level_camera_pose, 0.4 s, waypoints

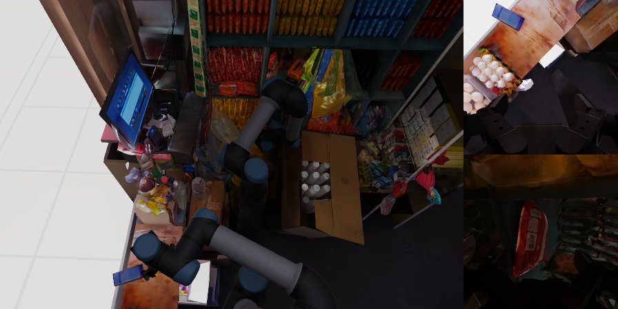R 278 1734 1259, 18 51 84, 11 -86 50, 85. L -246 1147 214, -2 100 1, 70 1 71, 85. Camera 1805, 0 86 52, 100 0 0
R570933565518551584511414550085 L439787304498600501570501571085

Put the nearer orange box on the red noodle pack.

R576905567526545585548417529085
